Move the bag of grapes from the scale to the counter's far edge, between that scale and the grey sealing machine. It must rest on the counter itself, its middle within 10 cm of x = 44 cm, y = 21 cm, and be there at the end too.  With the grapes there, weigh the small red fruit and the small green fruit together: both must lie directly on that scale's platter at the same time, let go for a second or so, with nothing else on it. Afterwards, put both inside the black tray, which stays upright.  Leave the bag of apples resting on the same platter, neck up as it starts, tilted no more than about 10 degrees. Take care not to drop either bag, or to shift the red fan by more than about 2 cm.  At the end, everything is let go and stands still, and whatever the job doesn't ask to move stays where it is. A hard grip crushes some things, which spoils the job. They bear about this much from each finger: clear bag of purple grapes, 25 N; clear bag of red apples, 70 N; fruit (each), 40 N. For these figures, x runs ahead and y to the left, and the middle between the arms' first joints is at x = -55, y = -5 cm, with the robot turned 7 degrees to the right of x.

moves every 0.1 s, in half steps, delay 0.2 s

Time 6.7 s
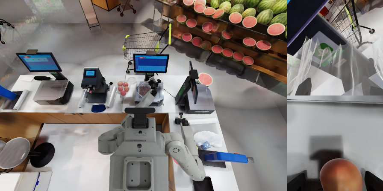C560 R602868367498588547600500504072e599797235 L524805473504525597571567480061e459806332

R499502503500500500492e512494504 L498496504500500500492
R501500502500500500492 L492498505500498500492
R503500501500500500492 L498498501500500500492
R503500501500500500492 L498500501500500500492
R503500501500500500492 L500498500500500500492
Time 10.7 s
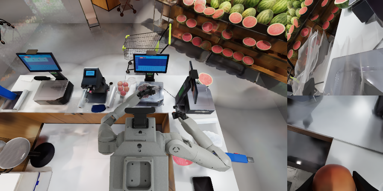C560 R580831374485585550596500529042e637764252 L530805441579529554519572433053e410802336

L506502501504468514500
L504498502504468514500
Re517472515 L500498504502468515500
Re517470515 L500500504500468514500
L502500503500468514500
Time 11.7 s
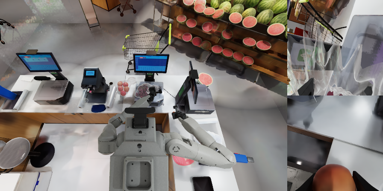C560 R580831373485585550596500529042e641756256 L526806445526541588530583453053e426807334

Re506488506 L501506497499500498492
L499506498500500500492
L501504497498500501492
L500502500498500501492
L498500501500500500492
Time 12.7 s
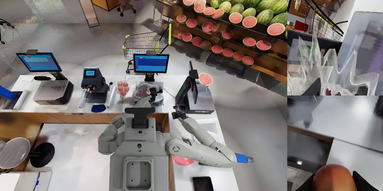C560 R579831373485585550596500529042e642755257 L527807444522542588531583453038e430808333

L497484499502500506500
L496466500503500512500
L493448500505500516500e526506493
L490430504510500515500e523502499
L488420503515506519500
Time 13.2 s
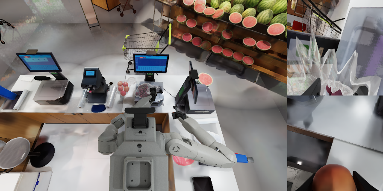C560 R579831373485585550596500529042e642755257 L526807444519546587525583450039e431808333

L485414507515508519500
L477410520517506515500e483480530
L467418530520502513500e493492512
L474430522520504513500
L485438510515508509500
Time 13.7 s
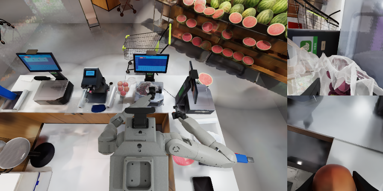C560 R579831373485585550596500529042e642755257 L521802443515552584509584446039e429806336

L487436513514506507500e508504495
L483428522521504508500e524512485
L490426521523502507500
L505440508518504503500
L499444510515504502500e526512486
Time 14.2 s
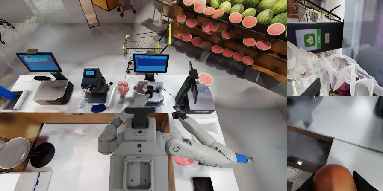C560 R579831373485585550596500529042e642755257 L515800444514554583499584446039e428807334

L487438518518504505500e528514480
L491438515519500504500
L505442508517502501500
L508442509518502498500e514500500
L506438513519502500500e514500500
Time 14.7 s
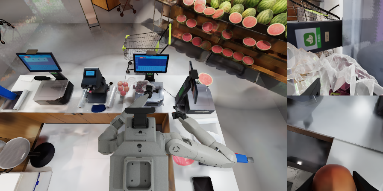C560 R579831373485585550596500529042e642755257 L513800443514555582495583445039e430809331

L502438515519500500500
L502438515519500500500
L501448513516500499500
L499468510512500500500
L500488504
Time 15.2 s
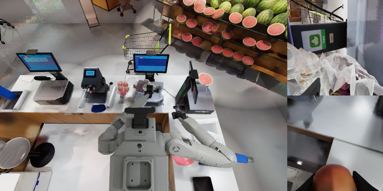C560 R579831373485585550596500529042e642755257 L514795444515552584495586449039e432809331

hold
L501504497
hold
hold
hold
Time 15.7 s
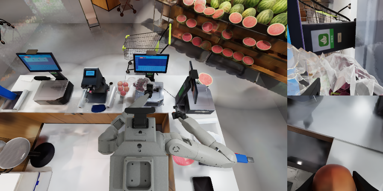C560 R579831373485585550596500529042e642755257 L514792445515548586495587452039e432809331

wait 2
R482492521501494502500 L470500509500502500500
R466482543503490501500 L440500514500506500500
R470474553504490500500 L436500515
R468464565506488498500e517486582 L425502520501500502500e467506481
R460466571504486500500e509502585 L431502515e468506480
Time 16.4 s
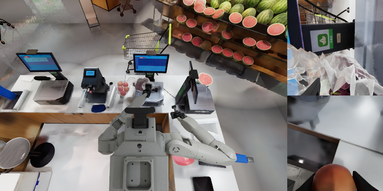C560 R575831375482585549595501532042e643755262 L509792446518549585494587451039e428809330

R453466575504486500500e498522582 L440502510499506498500
R443464586504484500500e485548583 L435504510499508498500
R433460595506482501500e475564592 L423502516
R422458604507482500500e468574601 L419498518503502501500
R408456613506480501500e458586612 L422498519501504502500
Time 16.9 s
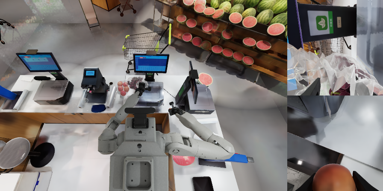C560 R569827383479585549592501538042e644757272 L493793450522549584492587451039e418810327

R396456619506480501500e451594624 L427500516500506500500
R406458610507482500500e461570617 L456500509
R398458615507480500500e454572629 L456500509
R410460600507482500500e465550620 L477498505
R401460608507482500500e456556628 L458500513501502497500
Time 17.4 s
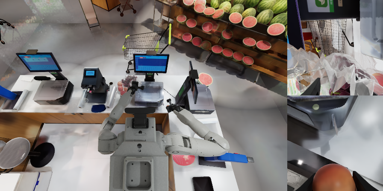C560 R563825391476584549591501542042e641763280 L476793454523549584490587452039e408808325

R391460615507482500500e448560638 L436500522501502497500
R403464600507484500500e459540626 L445500518
R398464603507484500500e453542630 L439502520
R391466608507486500500e445544637 L441502523
R382468613506486501500e437546642 L435504528
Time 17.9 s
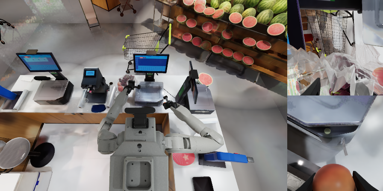C560 R554824400473583548588501547042e637769290 L466793457525548584489587453039e403807324

R398470596506488501500e450528627 L449504521
R395472596506488501500e446524627 L446500523
R393472597506488501500e440524629 L443500529
R391474601506490498500e434522630 L437502538
R390474599506490501500e432518627 L425500543
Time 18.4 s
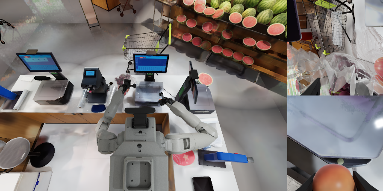C560 R542822410470583548586502552042e631774304 L455795462525549584489587452039e398805324

R393486592506490501500e432514620 L421498548502492499500
R401498587506492501500e435510610 L427496549502492499500
R410504579504494500500e439504598 L435496546501494497500
R437516557504496500500e460496571 L440498548500494496500
R466522536e479492542 L436498553502492496500
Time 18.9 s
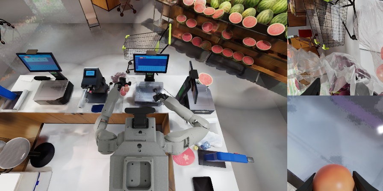C560 R525823423468582547583501556042e622777322 L439798472523549584490587452039e395802327

R492528517 L436496553502490496500
R505522511 L437498554502490496500
R500516504 L440500555501490497500
R497510502e508474516 L442500554501490497500
R497502499500498500528e515466519 L443506553502490496500
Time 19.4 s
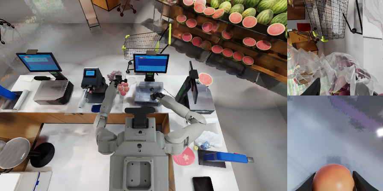C560 R520829429468582548582499557042e617776330 L425802484518549585492587451039e395798333

R503486501500498500528 L445510552504492495500
R512480504500500500517 L444516550502490496500
R517466489 L448526545500490496500
R522450474e536454493 L453534542501492497500
R527440471e542444492 L461536539502494496500
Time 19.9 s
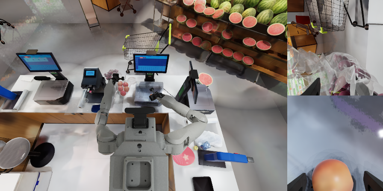C560 R519829428466581547582501558069e620772331 L413809495512549586495587451039e398795340

R546446475503502498500 L468544532501494494500
R555460472503504498500 L471550528501494494500
R557478459 L473552524501494497500
R561498454498504497500e547452455 L479556518
R565510454498506497500e544452453 L482554516501496494500
